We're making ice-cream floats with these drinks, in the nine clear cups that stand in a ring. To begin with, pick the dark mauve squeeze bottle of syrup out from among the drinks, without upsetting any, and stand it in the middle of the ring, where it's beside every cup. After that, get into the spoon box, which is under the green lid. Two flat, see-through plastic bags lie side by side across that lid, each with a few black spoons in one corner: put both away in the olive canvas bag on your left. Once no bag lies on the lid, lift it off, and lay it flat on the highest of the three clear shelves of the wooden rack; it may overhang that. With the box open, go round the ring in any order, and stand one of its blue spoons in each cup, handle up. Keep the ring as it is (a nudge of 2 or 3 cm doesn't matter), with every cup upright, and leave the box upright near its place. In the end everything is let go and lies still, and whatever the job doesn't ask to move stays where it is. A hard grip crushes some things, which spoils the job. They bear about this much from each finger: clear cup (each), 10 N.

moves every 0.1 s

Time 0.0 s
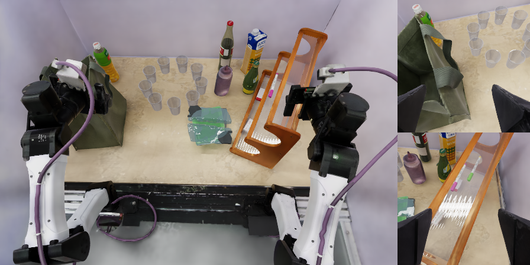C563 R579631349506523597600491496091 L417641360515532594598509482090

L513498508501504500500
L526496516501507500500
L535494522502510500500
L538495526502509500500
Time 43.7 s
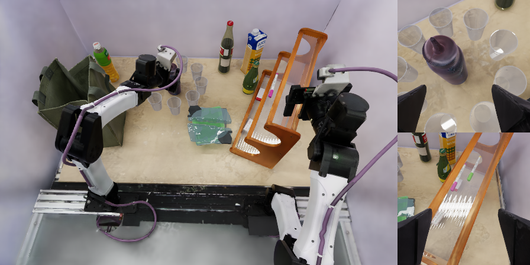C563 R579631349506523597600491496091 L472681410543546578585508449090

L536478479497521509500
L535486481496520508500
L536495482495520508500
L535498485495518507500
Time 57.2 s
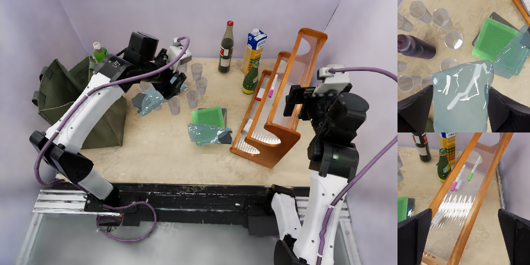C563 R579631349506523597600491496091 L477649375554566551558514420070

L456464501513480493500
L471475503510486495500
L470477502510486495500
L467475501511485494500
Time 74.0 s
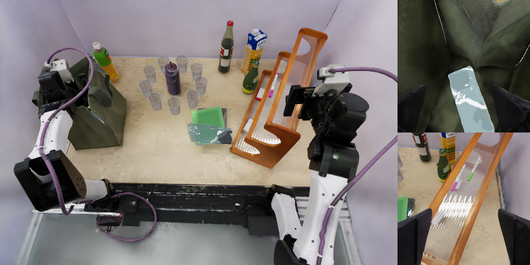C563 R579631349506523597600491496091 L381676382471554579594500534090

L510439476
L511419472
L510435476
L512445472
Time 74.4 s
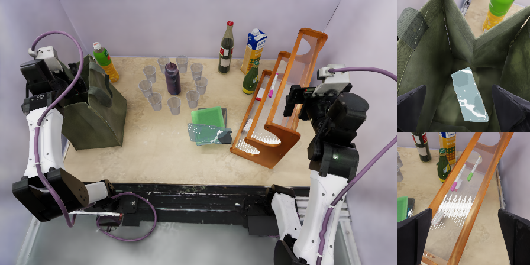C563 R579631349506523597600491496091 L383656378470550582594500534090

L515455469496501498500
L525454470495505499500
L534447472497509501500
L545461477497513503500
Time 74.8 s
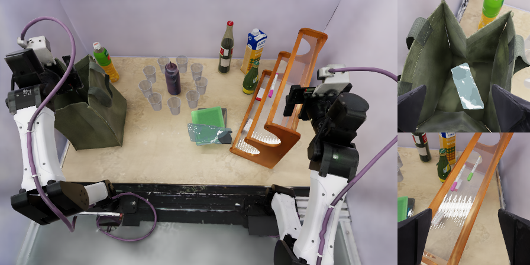C563 R579631349506523597600491496091 L388643372473551582595500531090

L552474481496517503500
L546485484496516503500
L544490487495516503500
L544490490496517503500
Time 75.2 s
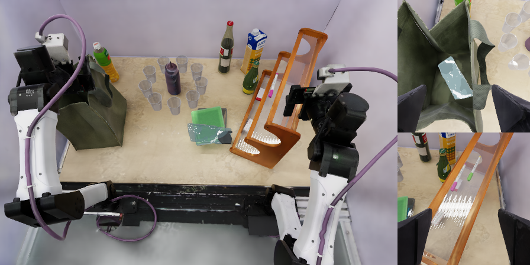C563 R579631349506523597600491496091 L403640370487554583599503513090

L541489492497516503500
L541491493497516503500
L541494494496516503500
L537496495496515503500
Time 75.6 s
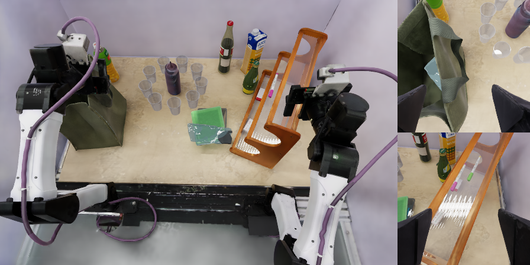C563 R579631349506523597600491496091 L417640369501557582600505495090

L538500497495516503500
L538502497495516503500
L536500497495515503500
L538501496495516503500
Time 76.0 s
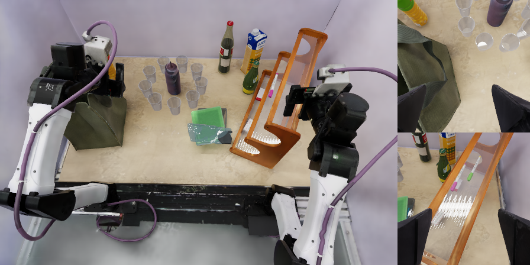C563 R579631349506523597600491496091 L429643369513562577597507478090

L539501496495516503500
L536501496496515502500
L539503495496516502500
L540504495495516502500
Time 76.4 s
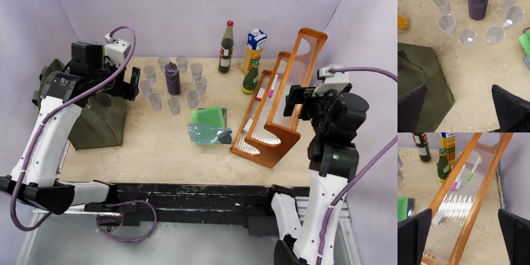C563 R579631349506523597600491496091 L440646369522566571593508464090

L539502495496516502500
L542503495496517502500
L542504494495518502500
L541503493496517502500
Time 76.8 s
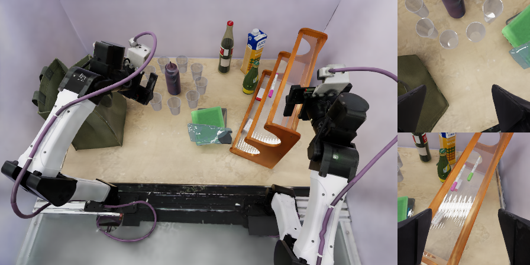C563 R579631349506523597600491496091 L453650369531571563586508449090

L543504493496518501500
L544506492496518501500
L543504492496518501500
L545504492497519501500
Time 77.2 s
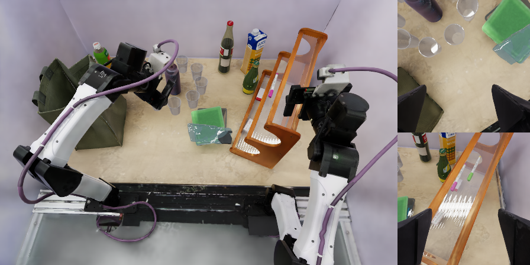C563 R579631349506523597600491496091 L466655368538575554576508435090

L545504492497519501500
L545505491497519500500
L546505491497519500500
L546507491497519500500
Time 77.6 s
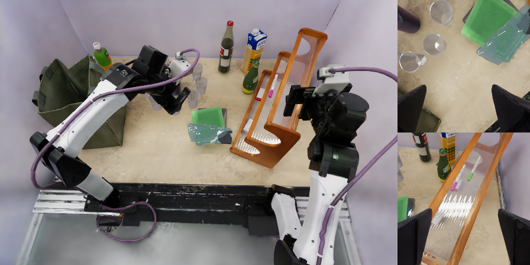C563 R579631349506523597600491496091 L478661366544579543563506423090

L547506491498519499500
L547506490499519499500
L548506491499519498500
L549505492500519498500
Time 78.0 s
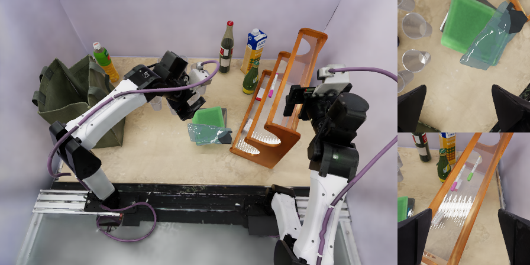C563 R579631349506523597600491496091 L491667363548582532550505413090

L549506492500520497500
L549508492500520497500
L547509491500520497500
L547510491500520497500
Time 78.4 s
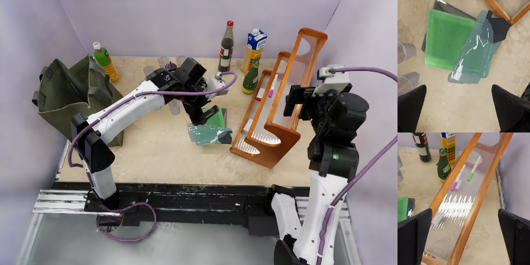C563 R579631349506523597600491496091 L504674361551583522534503406090

L547511490500520496500
L547512489500520496500
L545514489500520496500
L544515489500520496500
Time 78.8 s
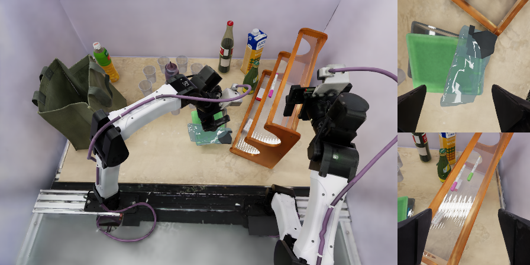C563 R579631349506523597600491496091 L515683358553584511518502402090

L541514489499519496500
L532507491500515496500
L527504491499514496500
L523501491500512496500
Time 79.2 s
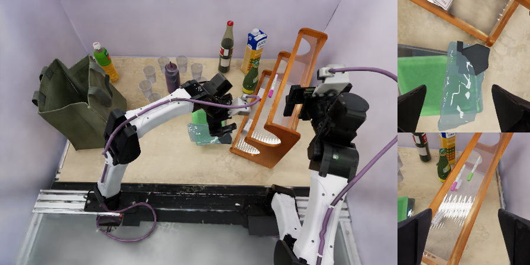C563 R579631349506523597600491496091 L523690356554584504505501400090

L523500492499512495500
L520501491499511496500
L518501491498510496500
L516498492499508496500
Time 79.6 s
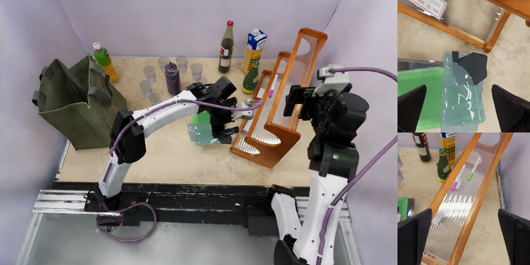C563 R579631349506523597600491496091 L527694355554584499498500400090

L516496493499507496500
L516495493499507496500
L516495493499507496500
L514496492499507496500
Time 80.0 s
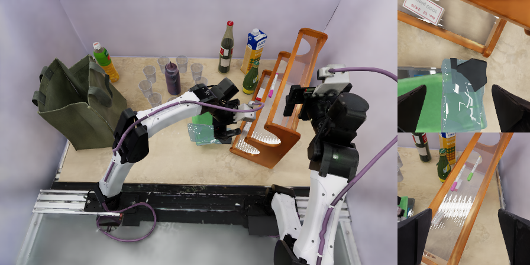C563 R579631349506523597600491496091 L529696355554584498495501400090

L512495492498506497500
L510492493498505497500
L509491494498504497500
L507491493498504497500
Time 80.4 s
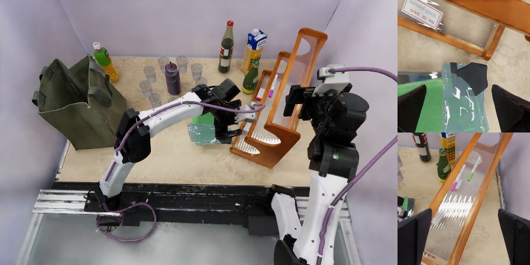C563 R579631349506523597600491496091 L530696355555584497493501400090

L505491492498504497500
L505491493498504497500
L504492493498503498500
L503493495
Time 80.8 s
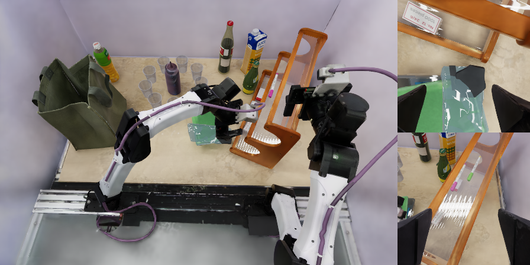C563 R579631349506523597600491496091 L532694354557582495491501400090

L500498495
L498502496
L497504498
L497504500
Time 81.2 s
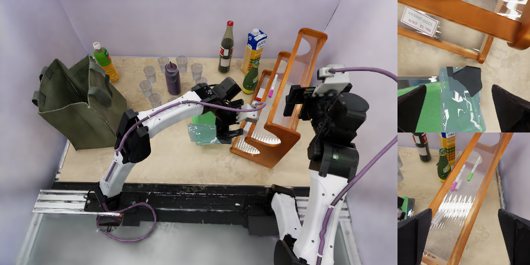C563 R579631349506523597600491496091 L532693353557582494490499401090

L498503500
L499502501
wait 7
L499511502
L498520502
L498526502501498500500
